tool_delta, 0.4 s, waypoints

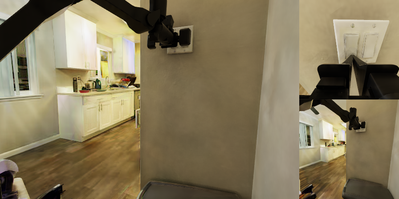R 111 -174 731, 48 9 87, 87 2 -48, 0. Camera 317, 0 11 99, 100 0 0

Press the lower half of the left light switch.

R495503471500499500540
